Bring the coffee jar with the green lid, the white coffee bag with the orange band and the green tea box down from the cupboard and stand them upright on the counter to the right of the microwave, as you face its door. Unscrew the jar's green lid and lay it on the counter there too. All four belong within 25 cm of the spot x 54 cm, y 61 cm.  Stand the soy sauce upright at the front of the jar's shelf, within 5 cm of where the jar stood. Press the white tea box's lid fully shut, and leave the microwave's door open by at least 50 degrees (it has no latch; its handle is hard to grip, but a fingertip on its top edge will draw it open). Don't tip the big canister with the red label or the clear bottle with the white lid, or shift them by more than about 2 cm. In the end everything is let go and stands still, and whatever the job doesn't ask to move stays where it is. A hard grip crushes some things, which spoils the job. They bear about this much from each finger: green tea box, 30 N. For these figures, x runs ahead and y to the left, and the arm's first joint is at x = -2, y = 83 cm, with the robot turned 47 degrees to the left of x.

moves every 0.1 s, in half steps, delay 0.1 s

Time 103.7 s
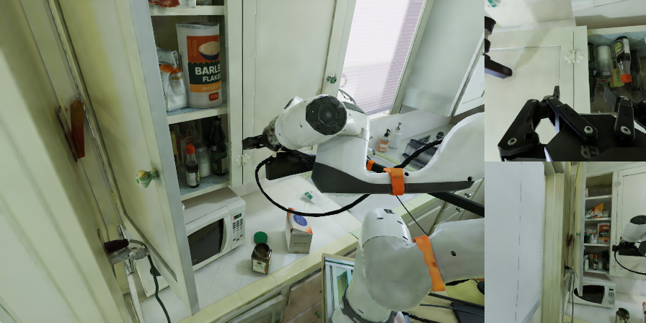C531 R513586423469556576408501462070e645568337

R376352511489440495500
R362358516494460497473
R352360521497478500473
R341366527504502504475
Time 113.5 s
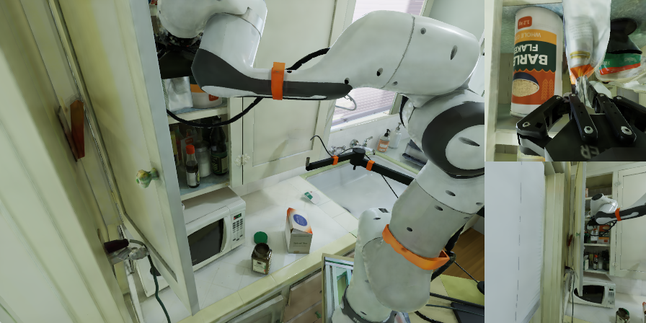C531 R458526428466540585407500463019e591542352

R616586406499508499490
R611618440499516499490
R608638463499522499490
R609662483501528499490
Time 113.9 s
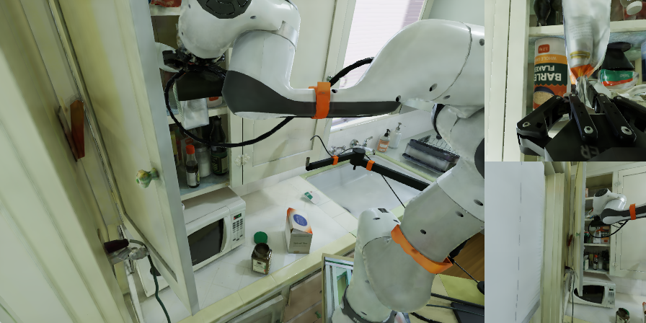C531 R471535415469541586406500467019e605544347

R610676495501534499490
R615682502503536500490
R617682505503538500490
R620678505506538500490
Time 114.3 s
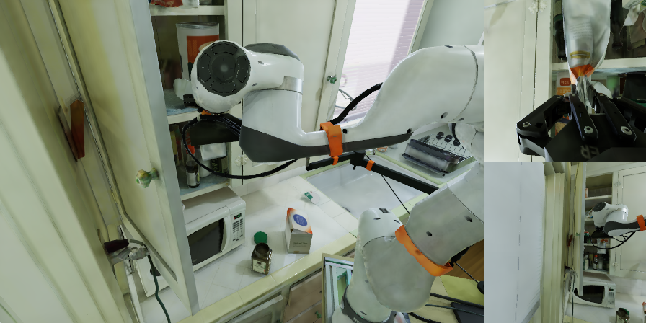C531 R482559415484543589402500482019e612546344

R623676505506538500490
R623672505506538500490
R622670506506538500490
R622668506506540500490
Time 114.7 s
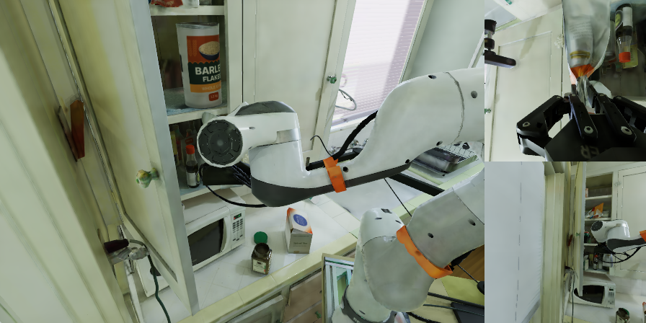C531 R496586417501542591400500501018e614547341

R622668506504540501490
R619670504503540500490
R616674504501542499490
R616672504501542499490
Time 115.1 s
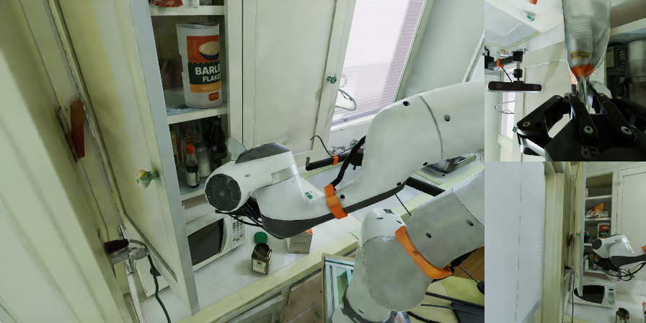C531 R510611419517541589402499520018e611546340

R613672504500542497490
R606662511500538497490
R598652517501534496490
R585640530501526499490
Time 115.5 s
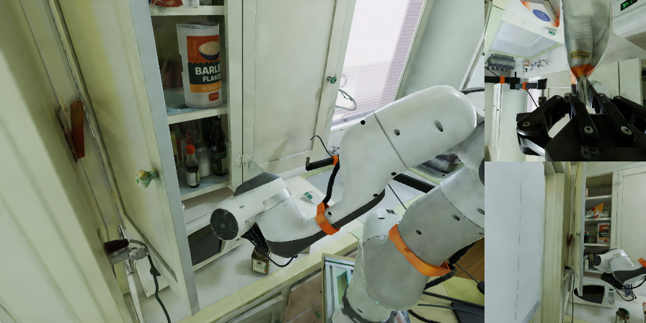C531 R523635421534541585407500537018e600544342

R573634543501518499490
R559622563501508499490
R552614578501502499490
R543604594501494499490
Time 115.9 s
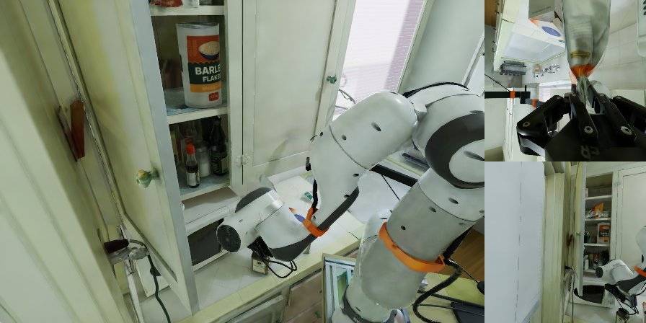C531 R531654428540541582410500544018e586543348

R533598604499488499490
R522590621499478499490
R511584636499472499490
R507580648499470499490
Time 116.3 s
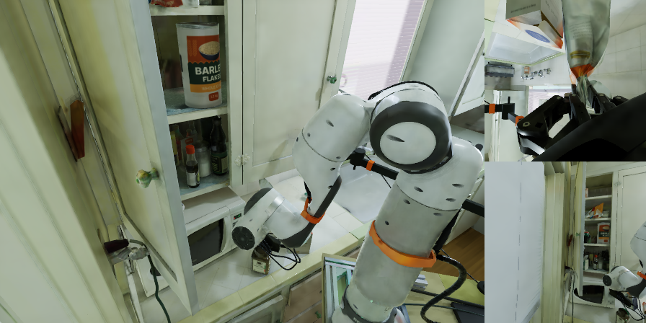C531 R533668446532540586406500535018e574544359

R508578655497472500490
R528576655497490500490
R546574653497506500490
R566566645497526500490
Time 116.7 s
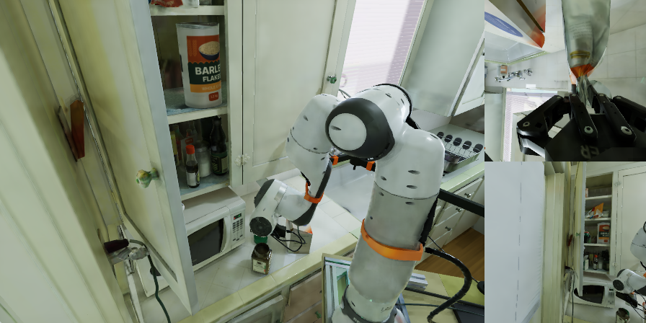C531 R535677471521539589403500523018e566549373

R580562639496538501490
R578556620497542503490
R578550603496544501490
R558556575496534501490
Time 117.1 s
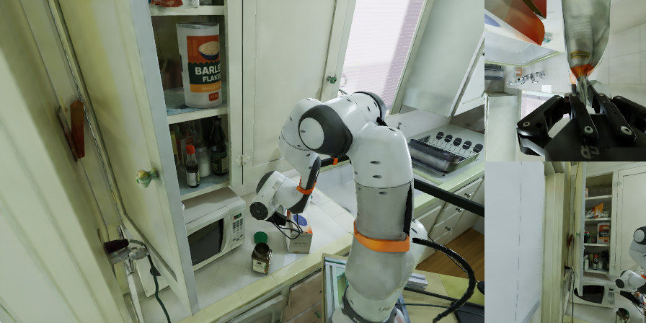C531 R547684493536539585408499540018e559557388

R542562554494526500490
R525566529494516500490
R514566511494512500490
R508556497494508500490
